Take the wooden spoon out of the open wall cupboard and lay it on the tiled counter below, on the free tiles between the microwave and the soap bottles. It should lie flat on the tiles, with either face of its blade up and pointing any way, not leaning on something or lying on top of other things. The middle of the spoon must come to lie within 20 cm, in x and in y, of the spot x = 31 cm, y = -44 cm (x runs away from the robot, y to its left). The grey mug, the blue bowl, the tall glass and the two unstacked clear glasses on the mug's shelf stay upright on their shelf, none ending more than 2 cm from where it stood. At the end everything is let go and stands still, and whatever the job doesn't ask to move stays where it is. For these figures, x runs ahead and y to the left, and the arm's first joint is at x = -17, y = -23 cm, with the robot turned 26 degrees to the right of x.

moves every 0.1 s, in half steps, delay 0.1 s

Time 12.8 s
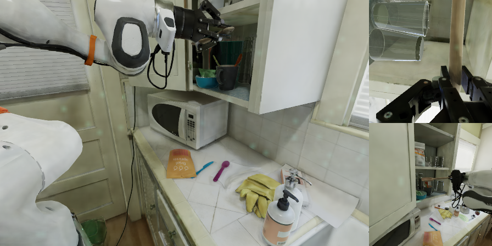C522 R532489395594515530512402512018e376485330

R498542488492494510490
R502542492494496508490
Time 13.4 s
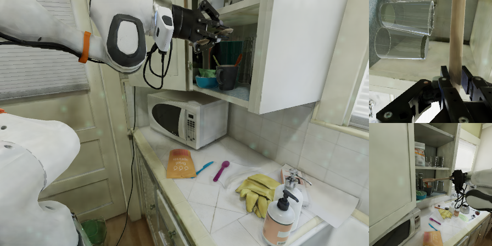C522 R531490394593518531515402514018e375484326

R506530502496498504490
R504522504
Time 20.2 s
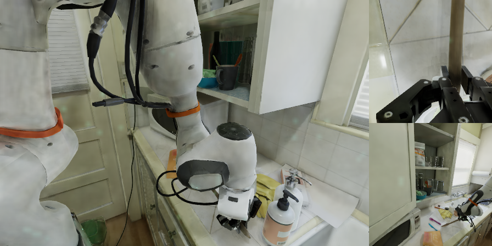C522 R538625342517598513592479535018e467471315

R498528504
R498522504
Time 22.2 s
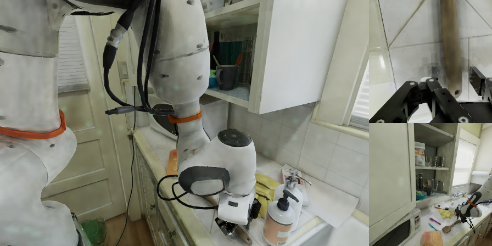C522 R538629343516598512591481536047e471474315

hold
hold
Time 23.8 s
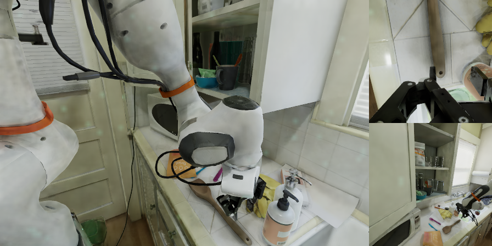C522 R537606342514598513591482536047e446464315

R468444493
R476478497
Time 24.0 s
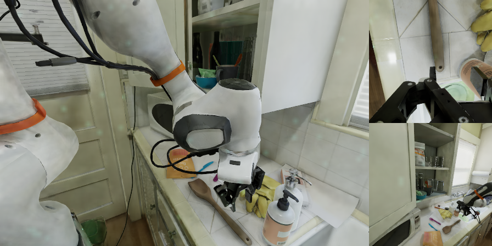C522 R535599342515598512591481536047e438462315

R484498501
R490504502
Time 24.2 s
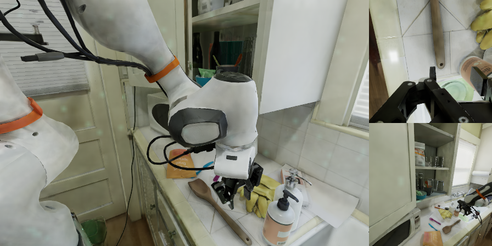C522 R534598341516598512591481536047e435462315

R492504504
R496502504
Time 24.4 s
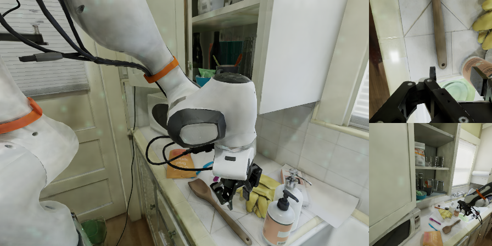C522 R533599341515598512591482536047e435462315

hold
hold
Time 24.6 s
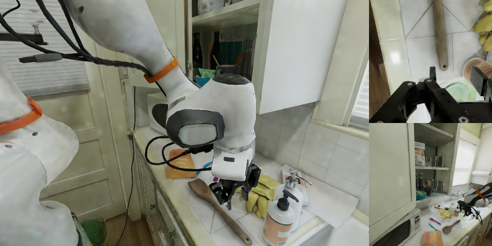C522 R532599342515598513592482536047e435462315

hold
R504498500
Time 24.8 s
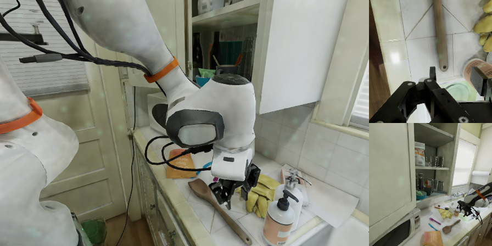C522 R532599342515598513591481536047e435462315

hold
hold
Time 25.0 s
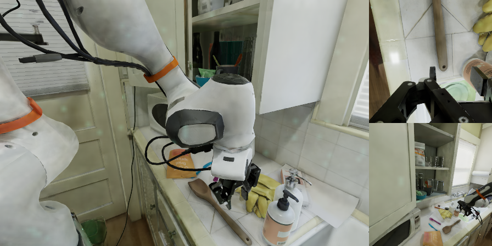C522 R533599342516598513591481536047e435462316

hold
hold
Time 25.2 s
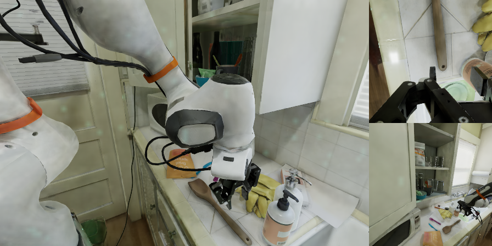C522 R533599342516598513591481536047e435462316

hold
hold
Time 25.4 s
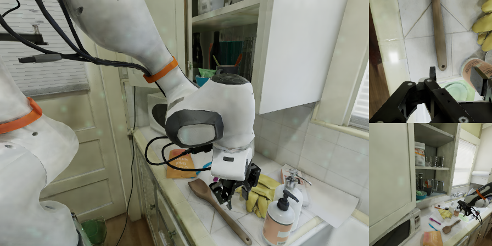C522 R533599342516598513591480536047e435462316

hold
hold
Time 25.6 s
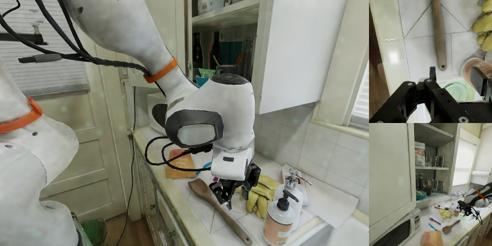C522 R533599342516598513591480536047e435462316

hold
hold
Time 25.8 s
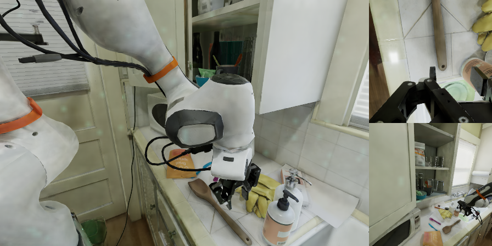C522 R533599342516598513591480536047e435462316

hold
hold
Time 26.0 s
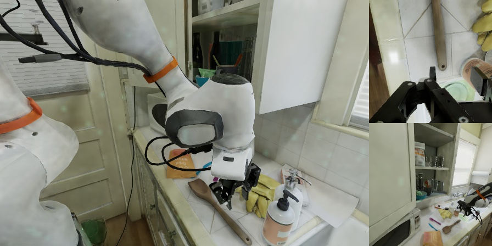C522 R533599342516598513591480536047e435462316

hold
hold
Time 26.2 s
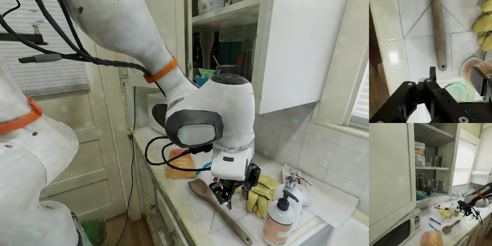C522 R533599342516598513591480536047e435462316

hold
hold
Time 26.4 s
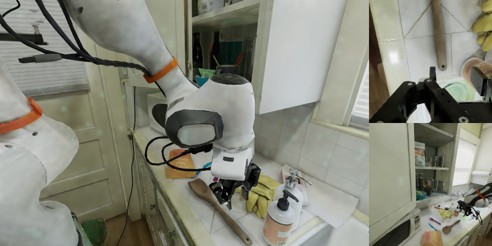C522 R533599342516598513591480536047e435462316

done
